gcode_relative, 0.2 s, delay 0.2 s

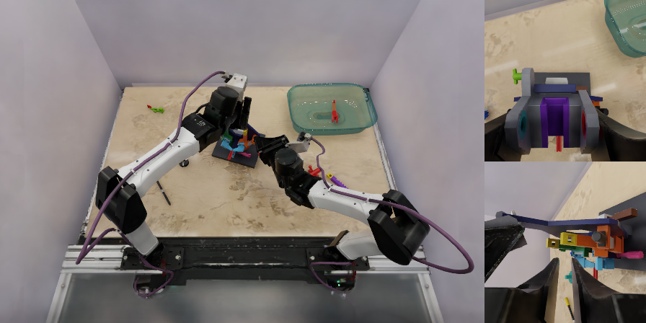R 341 -46 205, 96 22 -18, -7 -43 -90, 16. L 410 33 256, 83 -27 -49, -31 -95 1, 60. Camera -155 12 954, 48 0 -87, 0 -100 0

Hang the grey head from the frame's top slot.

T1 G91 G1 X0.0 Y0.0 Z0.0 A0.0 B0.0 C0.0 S16.6
T2 G91 G1 X-0.6 Y0.2 Z-0.6 A-0.2 B-0.7 C-0.1 S18.5
